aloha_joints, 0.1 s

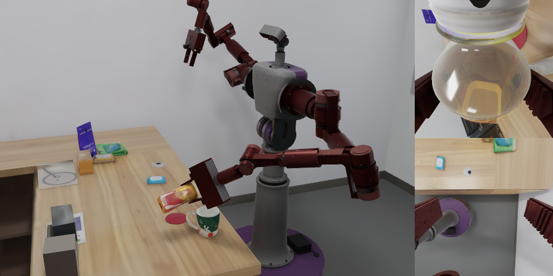R joints 71 22 -13 -108 122 119 46, 262 -478 500, 30 -1 -95, -2 -100 0, 92. L joints 5 17 12 -119 -102 22 118, 513 285 158, 45 -70 -56, -27 49 -83, 63. Camera 948 1676 906, -32 -88 -34, -94 34 0
[0.090, 0.304, 0.210, -2.077, -1.776, 0.383, 2.056, 0.68, 1.246, 0.380, -0.235, -1.878, 2.125, 2.069, 0.804, 1.00]

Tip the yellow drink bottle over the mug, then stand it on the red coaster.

[0.100, 0.264, 0.205, -2.078, -1.707, 0.383, 2.154, 0.52, 1.246, 0.380, -0.235, -1.878, 2.125, 2.069, 0.804, 1.00]
